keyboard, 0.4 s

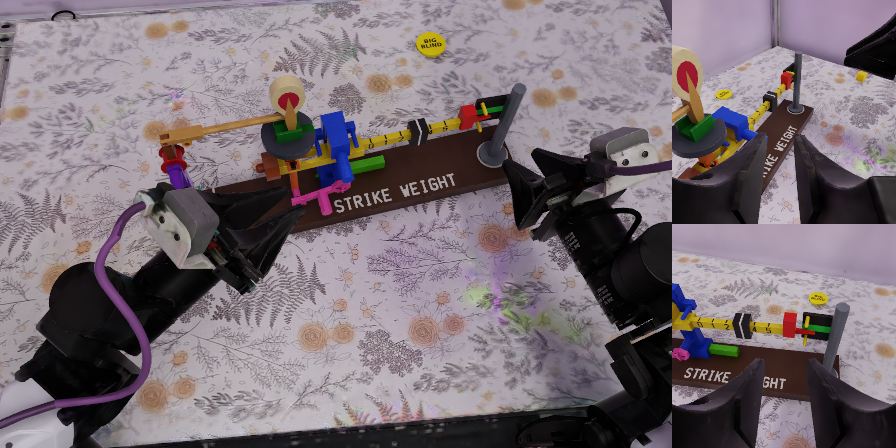R 204 588 348, -38 -2 93, 93 0 38, 33. L -57 549 277, 74 -18 65, 66 -1 -75, 20. Camera 813, -1 91 42, 100 1 0

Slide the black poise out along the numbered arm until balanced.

R> d7 r8 s10 q1 x1
